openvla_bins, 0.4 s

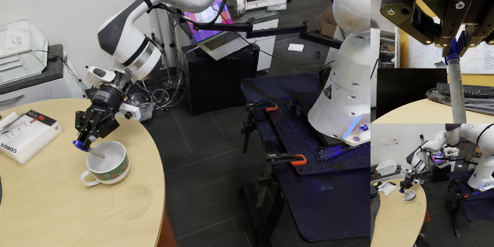R -264 52 625, -32 84 -45, -93 -18 33, 18. Camera 645, -10 -71 -70

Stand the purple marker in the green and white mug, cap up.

132 153 153 128 128 128 0
